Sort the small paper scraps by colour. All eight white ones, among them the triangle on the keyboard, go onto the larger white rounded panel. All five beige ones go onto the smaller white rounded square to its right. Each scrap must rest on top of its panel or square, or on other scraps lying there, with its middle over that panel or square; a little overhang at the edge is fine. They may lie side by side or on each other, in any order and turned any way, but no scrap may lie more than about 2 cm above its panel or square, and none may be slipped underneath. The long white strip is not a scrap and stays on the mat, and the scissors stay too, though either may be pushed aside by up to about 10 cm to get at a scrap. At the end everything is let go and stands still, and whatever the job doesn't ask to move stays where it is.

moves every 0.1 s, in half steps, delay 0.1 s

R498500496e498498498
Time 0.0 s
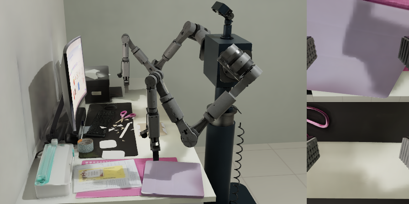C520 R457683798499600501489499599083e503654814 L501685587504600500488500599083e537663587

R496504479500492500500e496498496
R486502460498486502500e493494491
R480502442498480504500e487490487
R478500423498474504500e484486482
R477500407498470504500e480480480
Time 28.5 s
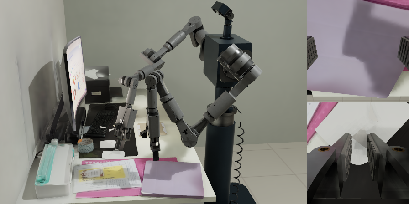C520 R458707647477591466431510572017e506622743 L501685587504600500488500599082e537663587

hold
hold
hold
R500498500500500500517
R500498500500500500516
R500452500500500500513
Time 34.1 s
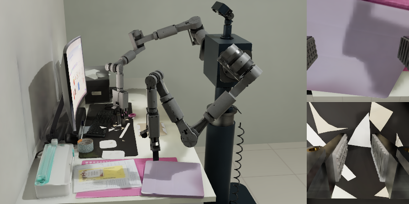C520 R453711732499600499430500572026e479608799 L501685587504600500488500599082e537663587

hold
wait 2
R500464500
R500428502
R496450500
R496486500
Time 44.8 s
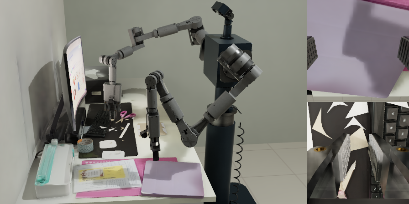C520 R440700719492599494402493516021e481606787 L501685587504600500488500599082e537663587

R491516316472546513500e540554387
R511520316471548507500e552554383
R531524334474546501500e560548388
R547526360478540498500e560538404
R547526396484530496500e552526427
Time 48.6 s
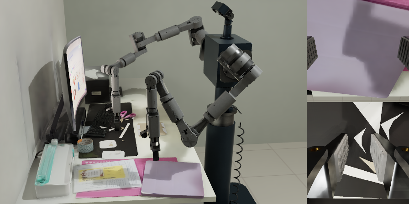C520 R449709714499600500482500598019e483609777 L501685587504600500488500599082e537663587

R502504500
R502504500500496500500
R504504502
R504504500
R500504500
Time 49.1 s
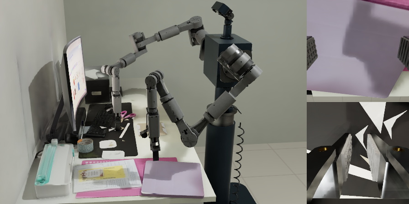C520 R450710714499600500479500598018e483609777 L501685587504600500488500599082e537663587

R500504500
R500506500
R500506500
R502504500
R502504500
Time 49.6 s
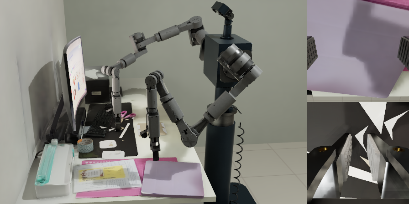C520 R450711714499600500480500598018e483609777 L501685587504600500488500599082e537663587

R500506500
R500500500
R500500500
hold
hold
hold
hold
hold
hold
hold
hold
R500500500
R500498500
R500496500
R500500500
R500500500
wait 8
R500498500
R500496500
R500496500
R500496500
R500494500
hold
R500500502
R498502502
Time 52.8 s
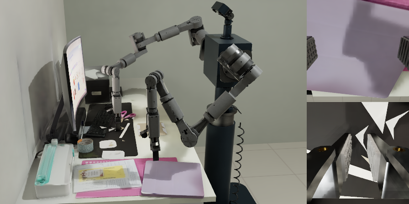C520 R450710714499600500479500598018e483609777 L501685587504600500488500599082e537663587

R498502502
R500504502
R500504502
R500504500
R500506500
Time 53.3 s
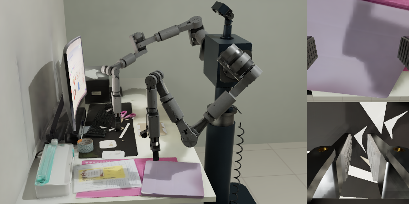C520 R450711714499600500479500598018e483609777 L501685587504600500488500599082e537663587

R500506500
R500504500
R500500500
hold
R500500500
R502498500
R502496502
hold
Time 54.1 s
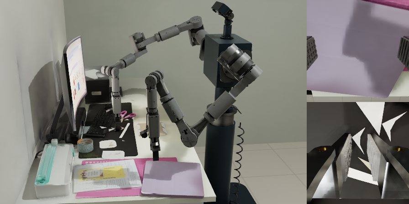C520 R450711714499600500479500598018e482609777 L501685587504600500488500599082e537663587

hold
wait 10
R500464500
R500428500
R494450497
R494486497
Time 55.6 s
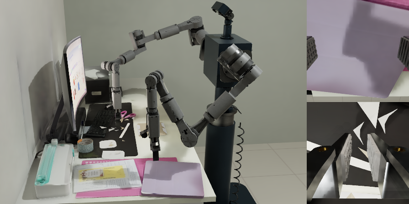C520 R449702714499600500479500598018e481606779 L501685587504600500488500599082e537663587

hold
hold
hold
R500508498e502504498
R500524496e505514492
R500530496e505516492
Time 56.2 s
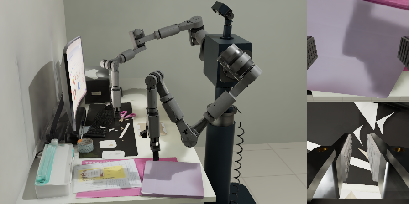C520 R449704714499600500480500598018e481605779 L501685587504600500488500599082e537663587

R502516498e502508496
hold
hold
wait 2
R500502500500498500506
R500504500500498500506
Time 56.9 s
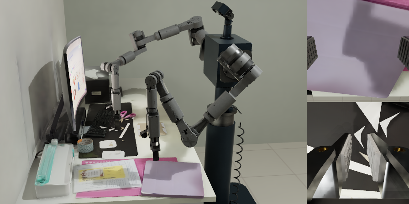C520 R449706714499600500479500598019e482607777 L501685587504600500488500599082e537663587

R500504500500500500505
R500506500
R500506500
R500504500
R500504500
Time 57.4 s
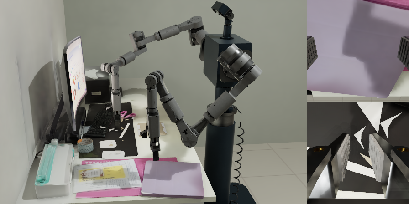C520 R449707714499600500479500598022e482607777 L501685587504600500488500599082e537663587

R500506500
R500506500
R500506500
R500506500
R500506500
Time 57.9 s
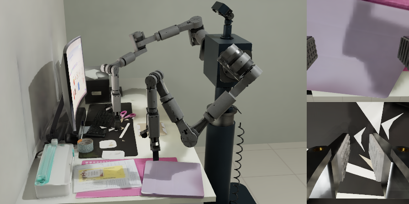C520 R449709714499600500479500598022e482608777 L501685587504600500488500599082e537663587

R500504500
R500504498
R500506500
R502506500
R502504500
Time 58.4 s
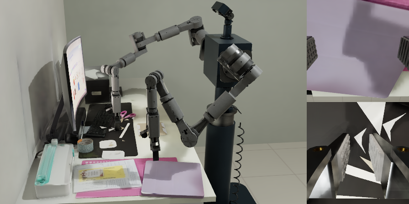C520 R449710714499600500479500598022e483609776 L501685587504600500488500599082e537663587

R500504500
R500506500
R500506500
R500506500
R500506500
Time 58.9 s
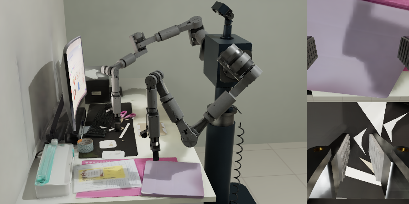C520 R449711714499600500479500598022e483609776 L501685587504600500488500599082e537663587

R500506500
R500500500
R500500500
R500500500
R500498500
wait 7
R500500500500500500493
R500500500500500500493
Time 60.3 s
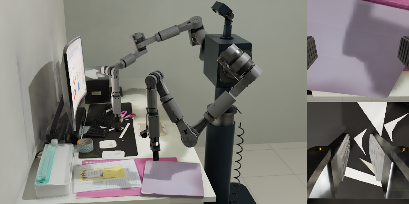C520 R449711714499600500479500598022e483609776 L501685587504600500488500599082e537663587

R500500502500500500494
hold
hold
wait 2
R500464500
R500428500
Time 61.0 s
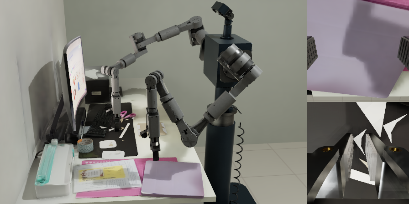C520 R450710714500600501479499598014e483608777 L501685587504600500488500599082e537663587

R496450500
R496484500
hold
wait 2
R495500485498500502500e503504494
R487502448491498507500e508512477
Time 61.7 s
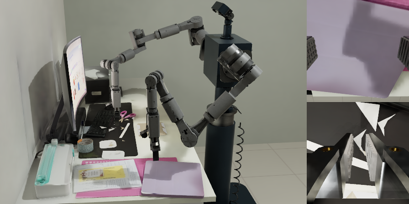C520 R449702714499600500479500598014e482605777 L501685587504600500488500599082e537663587

R480504401482494514500e519524456
R478504365478492518500e529532437
R484504342474492519500e540538422
R495504335474492519500e549540417
R508504340476492518500e557538415
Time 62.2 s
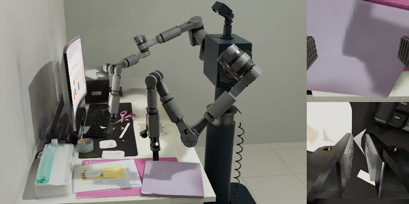C520 R442703679481596479471515595014e490612762 L501685587504600500488500599082e537663587

R525508354478492516500e560534422
R535512375483492512500e557528432
R541516400487494509500e552520441
R542514426489496505500e543514458
R529508457494496501500e525510476
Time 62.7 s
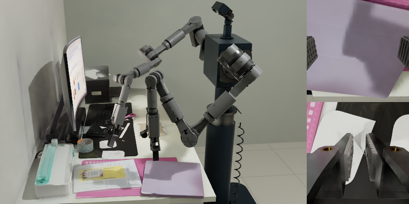C520 R448705650473589465464524590014e502619745 L501685587504600500488500599082e537663587

R512504485e511504489
R502500496
hold
hold
hold
